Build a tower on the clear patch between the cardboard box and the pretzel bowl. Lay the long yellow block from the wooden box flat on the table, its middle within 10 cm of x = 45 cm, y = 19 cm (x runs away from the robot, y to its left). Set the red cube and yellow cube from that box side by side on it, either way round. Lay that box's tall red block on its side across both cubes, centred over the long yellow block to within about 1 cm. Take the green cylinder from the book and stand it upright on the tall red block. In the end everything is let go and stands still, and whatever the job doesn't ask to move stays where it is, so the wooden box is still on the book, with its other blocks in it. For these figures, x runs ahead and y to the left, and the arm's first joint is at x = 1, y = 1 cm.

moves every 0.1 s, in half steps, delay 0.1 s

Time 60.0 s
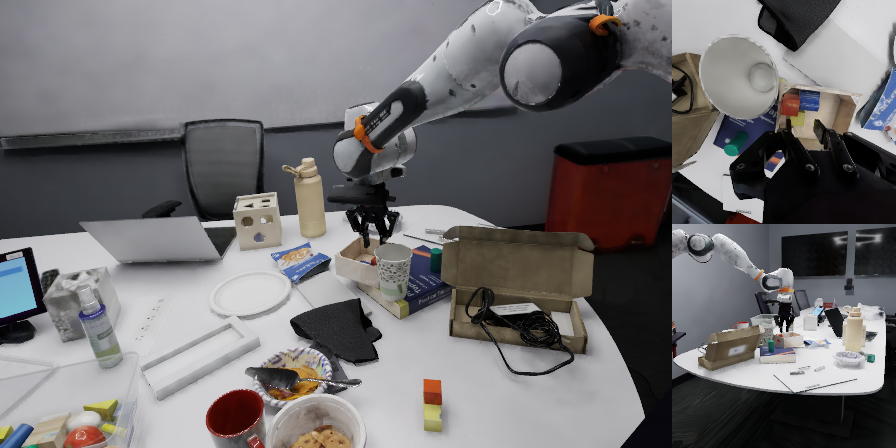C523 R514620480504600498413505549041e574507390

R511524523500510500500
R511514523501510503500
R511518519499510502500
R511516519501508503500
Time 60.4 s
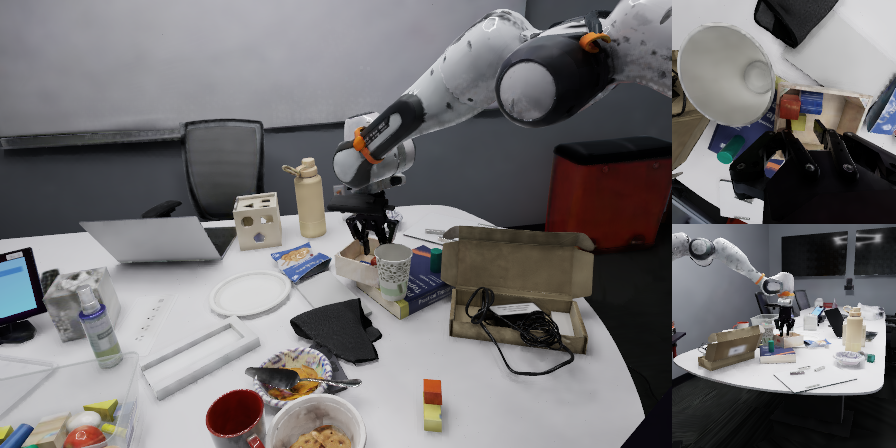C523 R514625481505600498413505549041e573511391

R510512520501508503500
R509508522501508503500
R513502519503508504500
R515498516503508504500
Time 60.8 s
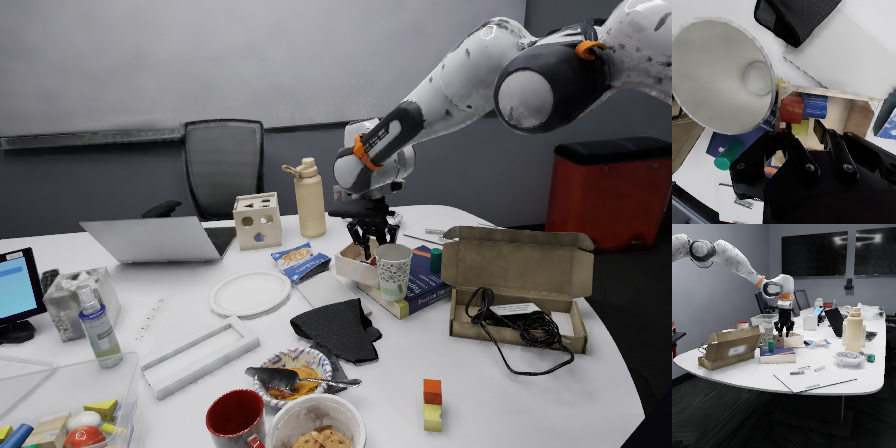C523 R515628480505600497413506549041e573513392

R515494516503508504500
R515492516503508504500
R515492516503508504500
R515492516503508504500
R515492516503508504500
R515492516503508504500
R515492511501508503500
